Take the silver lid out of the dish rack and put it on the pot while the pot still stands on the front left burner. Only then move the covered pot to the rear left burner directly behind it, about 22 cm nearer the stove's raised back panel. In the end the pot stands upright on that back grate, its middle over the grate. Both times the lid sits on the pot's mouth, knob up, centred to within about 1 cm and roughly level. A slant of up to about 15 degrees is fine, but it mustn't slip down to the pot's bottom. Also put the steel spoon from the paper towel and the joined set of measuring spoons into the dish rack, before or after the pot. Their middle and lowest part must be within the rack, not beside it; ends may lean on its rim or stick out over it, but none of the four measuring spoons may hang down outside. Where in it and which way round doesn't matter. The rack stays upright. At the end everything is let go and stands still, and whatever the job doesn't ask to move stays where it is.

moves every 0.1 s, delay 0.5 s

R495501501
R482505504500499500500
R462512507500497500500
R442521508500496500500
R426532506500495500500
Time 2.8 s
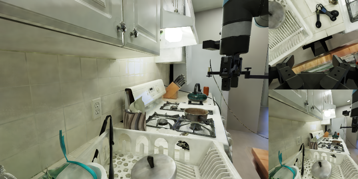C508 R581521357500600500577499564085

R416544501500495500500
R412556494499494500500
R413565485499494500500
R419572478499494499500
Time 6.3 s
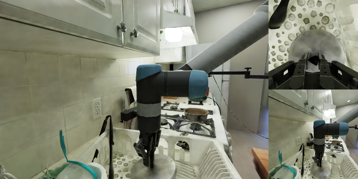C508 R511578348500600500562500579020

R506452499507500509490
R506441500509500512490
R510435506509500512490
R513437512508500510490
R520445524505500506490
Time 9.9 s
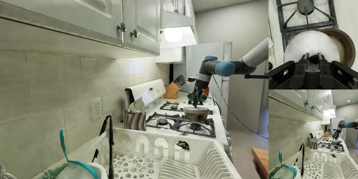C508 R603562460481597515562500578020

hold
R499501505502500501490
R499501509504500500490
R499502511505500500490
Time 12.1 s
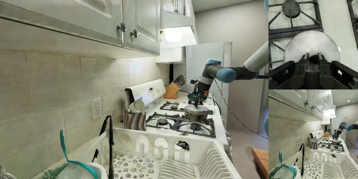C508 R608565470481595527562490578020

R499504500
R499503500
R499503500
R499503500
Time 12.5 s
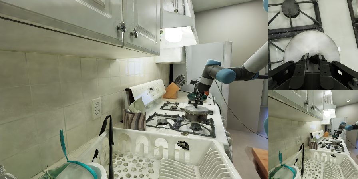C508 R608566470481595527562490578020

R499503500
R499502500
hold
hold
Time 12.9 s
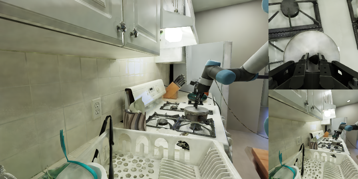C508 R608567470482594528562489578020

hold
R499501500500500500528
R500501500500500500528
R500500500500500500528
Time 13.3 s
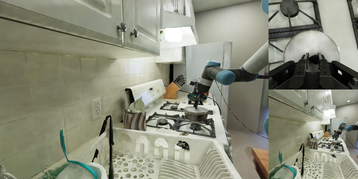C508 R608567471482594528562489578020

R500500500500500500519
R500500500500500500506
hold
hold
hold
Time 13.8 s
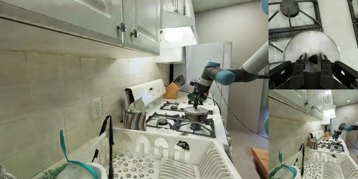C508 R607567471482594527562489578035

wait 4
R500489500
R500478500
R499468491499503502500
R498467483498507505500
R497470476497511507500
R497475475496512507500
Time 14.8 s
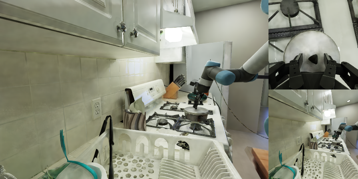C508 R607567470482594527562489578048

R498484480497509505500
R499488485498507504500
R500495493499503502500
R500497497
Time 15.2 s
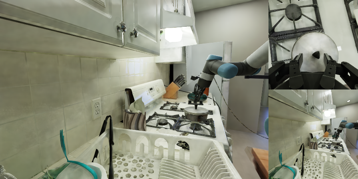C508 R607557466480594527566493575048

hold
hold
hold
R500502500500502500500
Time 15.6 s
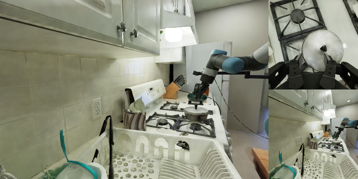C508 R606551460477594526574500567048

R499506499500504499500
R498513496501509498500
R497520493502513498500
R496525490503517498500
R495527488503520498500
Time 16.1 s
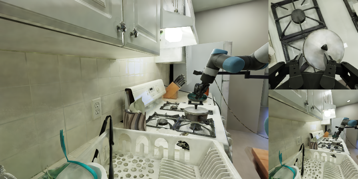C508 R606551459477594526574500567048

R495528485505522498500
R496527483506524499500
R497524480508524500500
R498520479509525502500
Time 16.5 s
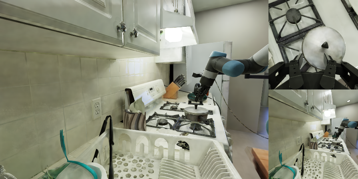C508 R605556458482594530582498557048

R500517478510524503500
R501514479510522505500
R502510479509519505500
R502507482508515505500
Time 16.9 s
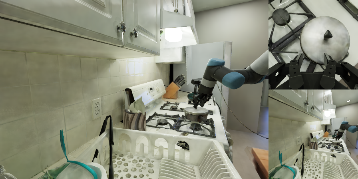C508 R604565453494592540595493532048

R502505485506512504500
R501503491504507502500
R500502495502503501500
hold
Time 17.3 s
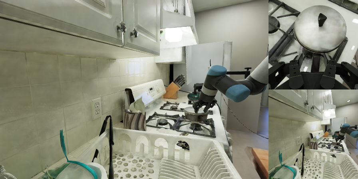C508 R604571445503586551600495502048

hold
hold
hold
R502505502500498500500
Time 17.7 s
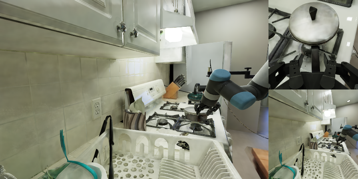C508 R605572441507582557599500488048

R504510505500496500500
R506514507500495500500
R504509505500497500500
R503509506
R501510507
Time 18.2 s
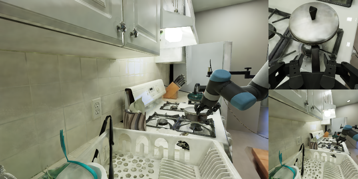C508 R605572441507582557599500488048

R501514510
R501513510
R501510510
R501508509
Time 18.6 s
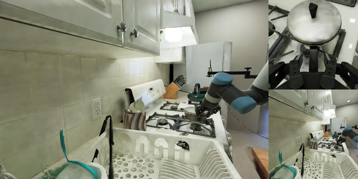C508 R606576442504582557600500492048

R500507508
R500506507
R500505506
R500502505500500500460
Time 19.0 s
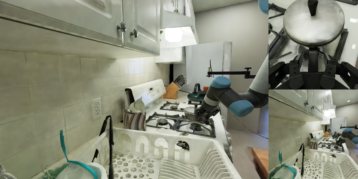C508 R606581445504582557600500492048

R500501503500500500460
R500499502500500500460
R500499502500500500470
R500499502500500500481
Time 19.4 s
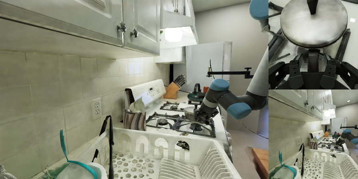C508 R606584447504582557600500492048

R500499502500500500481
R500499501501500500481
hold
hold
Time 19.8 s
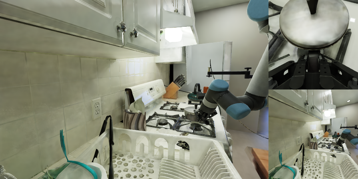C508 R606584448504582557600500492019

hold
hold
R499490501
R499480501
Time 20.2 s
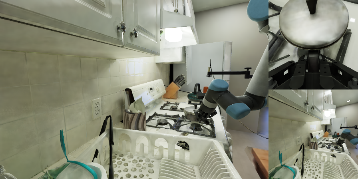C508 R606584448504582557600500492019

R488472504500496500490
R477471506500493500490
R474477507500492500490
R480483505500494500490
R490492502
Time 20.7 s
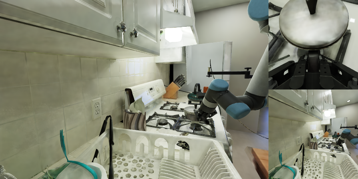C508 R606583448505582557600500492019

R495495501
hold
hold
hold
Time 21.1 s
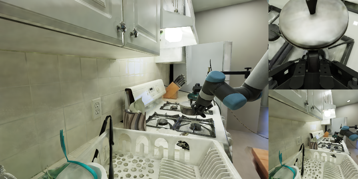C508 R600574450501582557600500500019

hold
R478504511500493500490
R429516534499476500490
R384531548498461500490
R390532539499464500490
R440520517500481500490
R484507504500495500490
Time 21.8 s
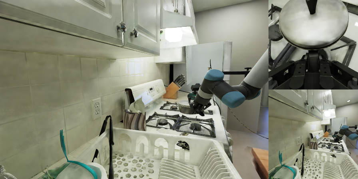C508 R598572451499582557600500502019

hold
hold
hold
hold
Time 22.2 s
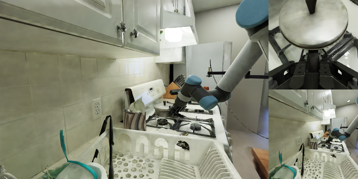C508 R564581464478583551592500540019

R500502500
R500503500
R500504500
R500503500
R500503500
R500503500
R500504500
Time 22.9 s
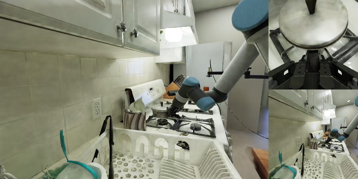C508 R562582465477583550591500542019

R500504500
R500504500
R501504500
R501504499
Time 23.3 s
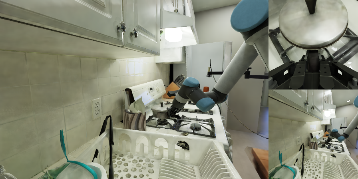C508 R562583465477583550591500542019

R501504499
R500503499
R500502499
hold
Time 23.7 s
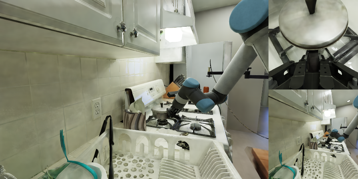C508 R562584465477583550591500542019

hold
hold
R500501500500500500527
R500501500500500500527
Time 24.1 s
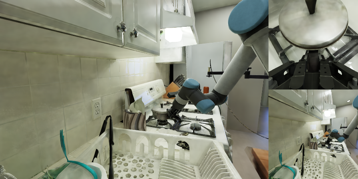C508 R562585465477583551591500542019

R500501500500500500527
R500501499500500500518
R500501499500500500505
hold
hold
